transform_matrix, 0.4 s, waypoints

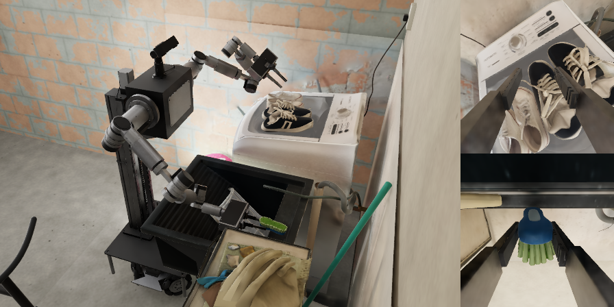R 588 -287 39, 100 -1 -4, 1 100 0, 33. L 473 378 368, 79 1 -62, -28 -89 -37, 40. Camera 870 -1474 1223, -28 78 -56, 94 34 0
right matrix: -0.037 0.005 0.999 0.588 -0.003 1.000 -0.005 -0.287 -0.999 -0.003 -0.037 0.039; gripper: 0.033
left matrix: 0.550 -0.277 0.788 0.473 -0.465 -0.885 0.013 0.378 0.694 -0.374 -0.615 0.368; gripper: 0.040

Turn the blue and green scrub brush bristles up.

right matrix: -0.044 0.002 0.999 0.590 0.005 1.000 -0.002 -0.287 -0.999 0.005 -0.044 0.020; gripper: 0.015
left matrix: 0.551 -0.278 0.787 0.473 -0.466 -0.885 0.013 0.378 0.693 -0.374 -0.617 0.368
